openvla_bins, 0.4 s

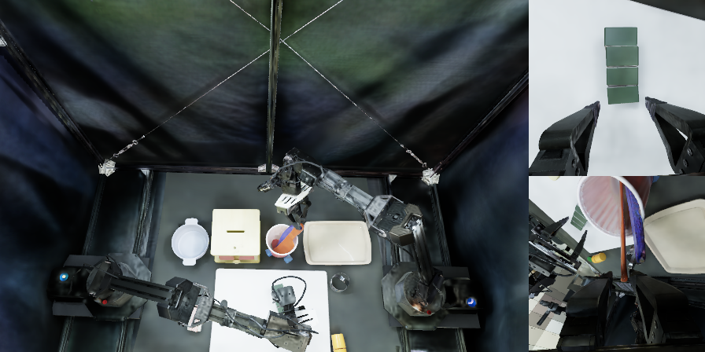R 105 144 1115, 11 89 45, 58 -43 69, 18. L 63 422 1149, -13 1 99, 96 -25 13, 56. Camera 1254, 1 -43 -90

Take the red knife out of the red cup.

121 139 140 131 130 128 63 127 128 132 128 128 129 228
